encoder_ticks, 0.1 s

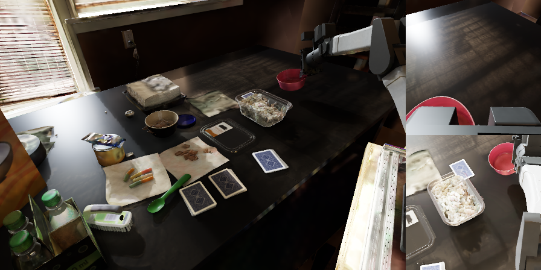R joints -52 145 122 -10 -2 0, 519 413 81, 64 54 -55, 64 -77 -1, 7. Camera -493 193 480, 65 49 -59, 58 -81 -4
1457,3693,3431,1931,2028,2043,7

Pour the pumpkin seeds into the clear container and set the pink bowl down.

1433,3766,3481,1928,1980,2167,0
